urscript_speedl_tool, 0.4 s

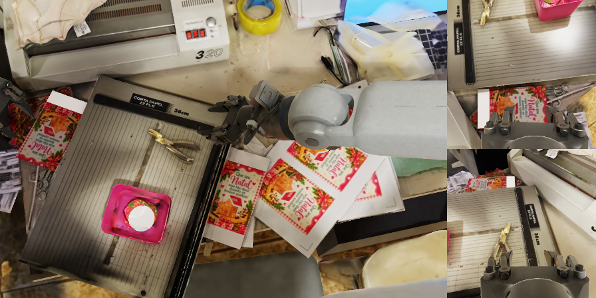R -37 909 388, -63 73 27, 40 1 92, 56. L -402 876 363, 21 97 -9, -40 0 -91, 51. Camera 1022, 0 94 34, 100 0 0

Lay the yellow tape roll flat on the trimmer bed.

speedl(in_tool([0.005, 0.238, 0.002, -0.32, 0.04, 0.33]), a=5) # right
rq_move(128) # right
speedl(in_tool([0.000, 0.000, 0.000, 0.00, 0.00, 0.00]), a=5) # left
rq_move(113) # left
